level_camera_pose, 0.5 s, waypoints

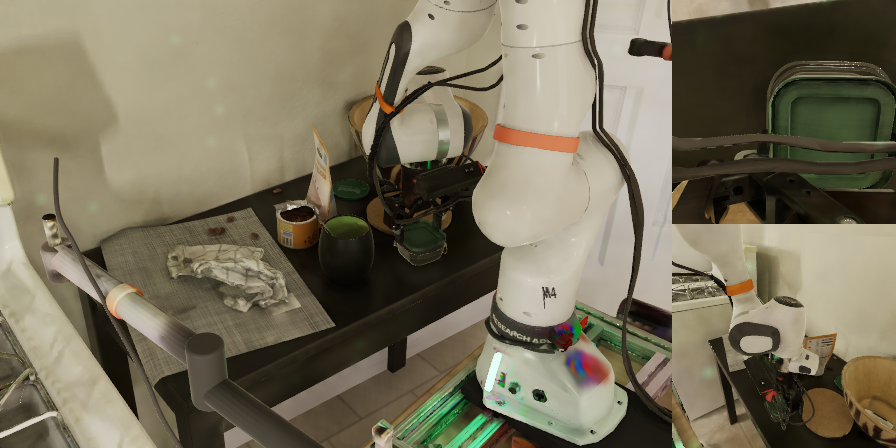R 159 828 1293, 2 100 1, -87 2 -49, 84. Camera 871, 0 53 85, 100 0 0
R540707573502600501413502451084

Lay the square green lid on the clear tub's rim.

R540708574500600500413500451089
